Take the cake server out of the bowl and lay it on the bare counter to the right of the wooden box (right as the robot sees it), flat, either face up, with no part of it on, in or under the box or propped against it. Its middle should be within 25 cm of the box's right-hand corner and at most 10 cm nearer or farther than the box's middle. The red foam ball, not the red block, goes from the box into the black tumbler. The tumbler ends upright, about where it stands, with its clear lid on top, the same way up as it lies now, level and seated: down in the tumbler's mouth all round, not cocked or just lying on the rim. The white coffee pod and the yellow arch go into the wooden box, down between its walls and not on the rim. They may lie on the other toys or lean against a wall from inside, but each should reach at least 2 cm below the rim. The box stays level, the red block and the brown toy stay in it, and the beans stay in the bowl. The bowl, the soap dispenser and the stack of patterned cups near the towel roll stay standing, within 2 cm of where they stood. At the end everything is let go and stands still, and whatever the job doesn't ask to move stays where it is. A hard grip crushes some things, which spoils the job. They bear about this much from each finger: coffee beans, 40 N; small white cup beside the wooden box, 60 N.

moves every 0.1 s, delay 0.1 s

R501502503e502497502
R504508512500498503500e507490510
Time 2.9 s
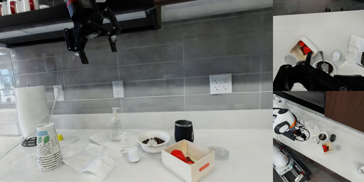C506 R476485348524597495406524525084e407432246

R510519526501495506500e516480521
R516532542501493509500e527469536
R522547554501491513500e538459553
R527560562501490515500e548455568
R532573565501491516500e556455582
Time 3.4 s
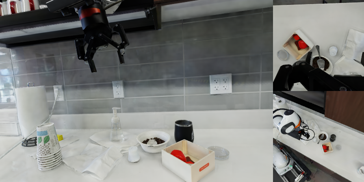C506 R481496360517599500403516519084e414425256

R537583562500492515500e560461592
R541590556500494513500e562470598
R544593547499496510500e562480601
R545592537499497508500e559491598
R544587527498498505500e553501591
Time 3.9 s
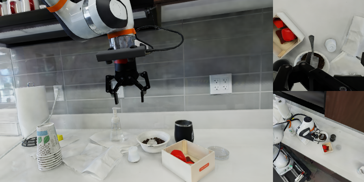C506 R495532378502600502401502513084e433415286

R540578518498499503500e545507580
R534563512e536510565
R526543509e525510546
R518523507e515507528
R513508506
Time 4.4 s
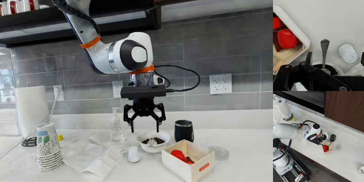C506 R504552380500600499401500513084e444416305

R508499506
R506497506
R504497505
R503498504
R503499503
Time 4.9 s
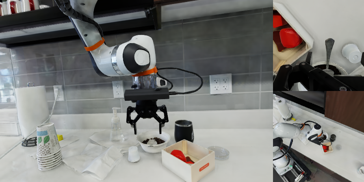C506 R506552381500600500401500512084e445416307

R502500502
hold
hold
hold
hold
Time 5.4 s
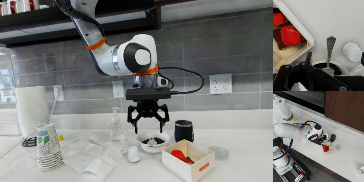C506 R506552381500600500401500512084e446417307

hold
hold
hold
hold
R503504507499500500466
R507508515499500500466
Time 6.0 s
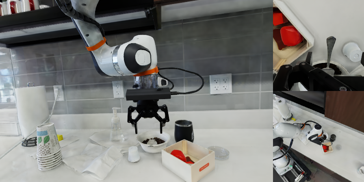C506 R506552381500600500401500512080e446417309

R507515515499500500469
R505522512499500500479
R503525507500500500489
R502524504
R501519502
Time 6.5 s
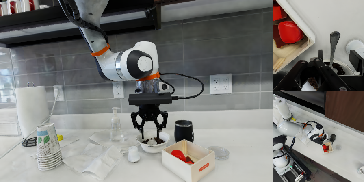C506 R508558385500600500401500512049e449419314

R501512502
R500509503
R500507503
R500508503
R499509503
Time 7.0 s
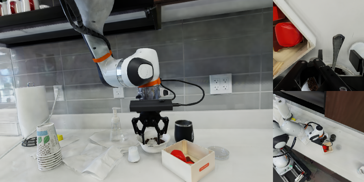C506 R508562385500600499401500512049e450421318

R499509502
R499508502
R499505502
R499503502
R499501503
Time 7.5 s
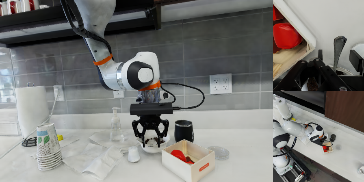C506 R508565384500600499401500512049e451421319

R499501503
R500501502500500500460
R500501500500500500460
R501501499500500500460
R502500499500500500463
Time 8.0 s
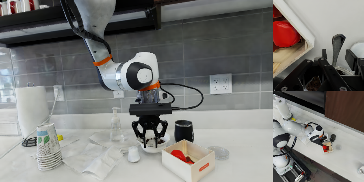C506 R507565385500600500401500512027e451421320

R501500499500500500473
R501500499500500500483
R500500500500500500487
R500500500500500500487
R500500500500500500487
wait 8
R499488492
R498477485
R500458475
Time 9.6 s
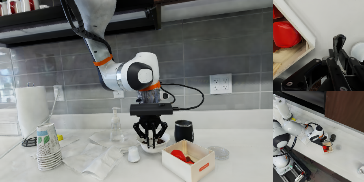C506 R509563385500600501401500512013e450420316

R499441465
R508447458500501500490
R517459455
R520475457501502500490
R524490459500502501490
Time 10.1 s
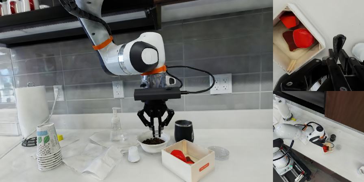C506 R517549374502600503401501514013e447417306

R527498462500502501490
R530502465500502501490
R522502474
R525503477501502501490
R529504479502503500490
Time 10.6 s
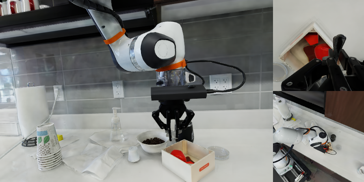C506 R526549363501600504401501517013e449416303

R536504477502503500490
R531504481
R533505480501502500490
R534505480502503500490
R539505478502503500490
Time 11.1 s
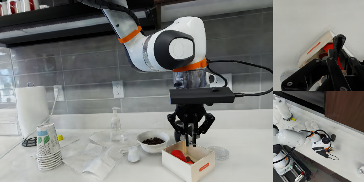C506 R538550355502600507402500520013e453418304

R532504481
R534504480501502499490
R534505480502503500490
R538505478502503500490
R532504482
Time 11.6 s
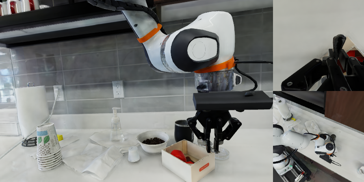C506 R552552346503599510403501524013e459420307

R534504480501502500490
R535504480502502500490
R538504478502503500490
R531504481
R531507481501502501490
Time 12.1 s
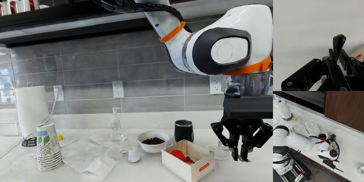C506 R564554337506599512404502527013e466423310

R532511482502502502490
R531512483502502502490
R527523486502502503490
R522532491501501503490
R516534497501501503490
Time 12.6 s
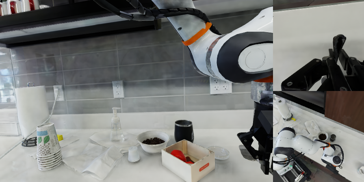C506 R574561330506599513405502530013e474429312

R511534501
R508530504
R506525505
R505520505
R505515504
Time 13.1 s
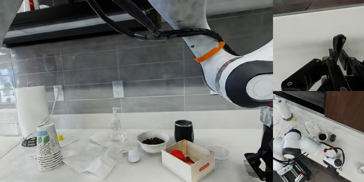C506 R575572330504599513405500530013e481435315

R505511503
R505508503
R504507503
R504507503
R504505503
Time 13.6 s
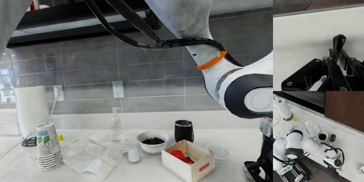C506 R576576331504599513405500530013e483437316

R504504502
R503504502
R502503501500500499521
R502503501500500500521
R502502501500500500520
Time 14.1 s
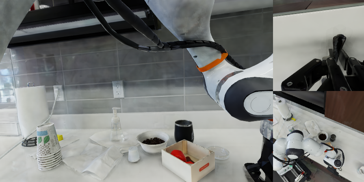C506 R576577331504599513405500530026e484438317

R502501501500500500512
R502499502
R502499502
R501499501
hold
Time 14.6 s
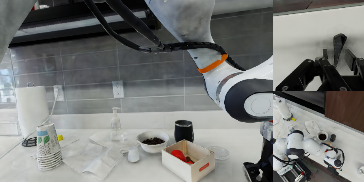C506 R577577331504599513405500530034e484438317

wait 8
R500477500499501500500
R499455500498502501500
R493441505497503501526
R483433511497504503526
R470445521497504503523
R459461526496504504514
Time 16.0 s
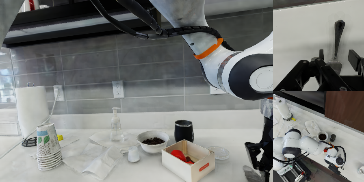C506 R577560336506599512405502532057e477432316

R457477522496504504500
R454489522495504504500
R454494522495504503500
R454495524495504503500
R464495515496503502500
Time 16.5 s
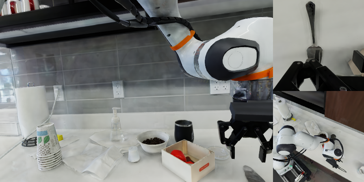C506 R565557348503600508406500535060e469427316

R465494516497503501500
R465494517497503501500
R461494521496504501500
R468494516497503500500
R467494518497503500500
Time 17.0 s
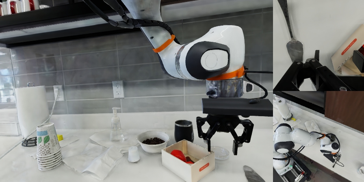C506 R555557357501600506407498537060e464425317

R466495519496503500500
R462495523496504500500
R469495517497503500500
R467495519497503500500
R467495517497503500500
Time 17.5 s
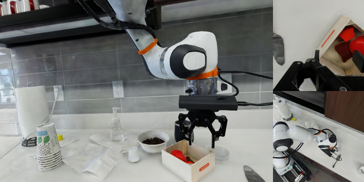C506 R546557367500600504408499539060e460424319

R467496518497503500500
R468496517497503500500
R474501511497503500500
R480506505497502500500
R485509500497502500500
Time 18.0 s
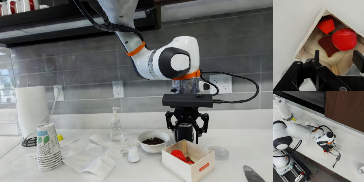C506 R537557375499600502409498541060e458424320

R489510498498502499500
R491510499498502499500
R492511500
R492511501
R493511501
